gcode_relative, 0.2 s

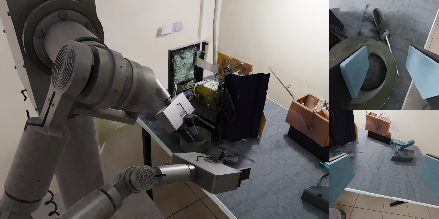R 310 -406 212, 93 0 -38, 10 -96 26, 82. L 408 -113 83, 32 -59 -74, -88 -47 -1, 47. Camera -144 -791 768, 45 71 -55, 84 -53 0

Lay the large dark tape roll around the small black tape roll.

T2 G91 G1 X-0.3 Y-0.2 Z-8.8 A0.0 B0.0 C0.0 S46.7
